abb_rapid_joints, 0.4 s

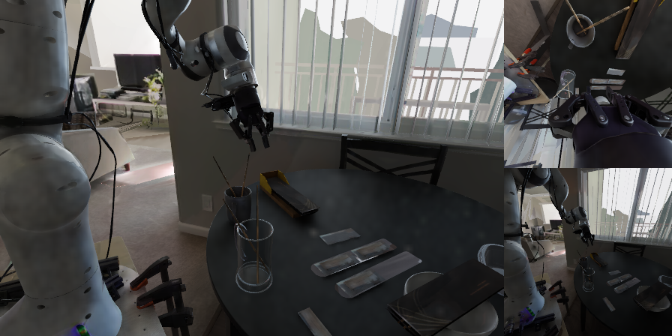R joints 12 10 16 -113 -29 109 136, 523 157 284, 3 -45 -89, 100 -7 6, 43. Camera 52 -504 562, 51 76 -39, 83 -56 1
MoveAbsJ [11.9,10.5,15.9,-113.1,-28.8,108.5,136.1], vmax, fine, tool0;
g_MoveTo 42.6;

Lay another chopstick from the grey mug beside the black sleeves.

MoveAbsJ [13.3,11.3,16.1,-111.5,-30.7,107.0,140.9], vmax, fine, tool0;
g_MoveTo 42.4;
